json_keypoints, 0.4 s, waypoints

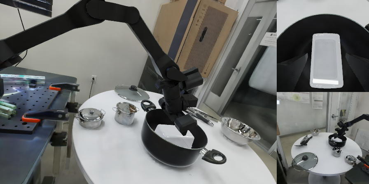R 583 -92 107, 53 -8 -85, -14 -99 1, 85. Camera 172 -444 391, 46 81 -36, 88 -38 27
{"arm": {"points": [519.3, -81.5, 208.8, 590.0, -39.5, 106.8, 575.2, -143.6, 107.8]}}

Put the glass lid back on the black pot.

{"arm": {"points": [519.4, -81.6, 270.7, 590.4, -39.6, 168.8, 575.4, -143.7, 169.9]}}
